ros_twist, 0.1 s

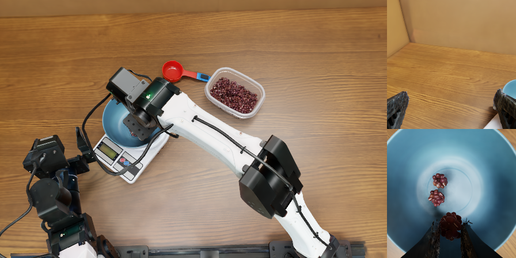R 331 155 124, 20 24 -95, 73 -69 -2, 18. L 275 344 181, 95 27 -17, 27 -96 0, 90. Camera 31 28 897, 34 0 -94, -3 -100 -1

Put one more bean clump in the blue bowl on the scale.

right_twist: {linear: {x: 0.000, y: -0.002, z: -0.055}, angular: {x: -0.07, y: 0.05, z: -0.01}}
right_gripper: {position: 0.015}
left_twist: {linear: {x: 0.000, y: 0.000, z: 0.000}, angular: {x: 0.00, y: 0.00, z: 0.00}}
left_gripper: {position: 0.090}
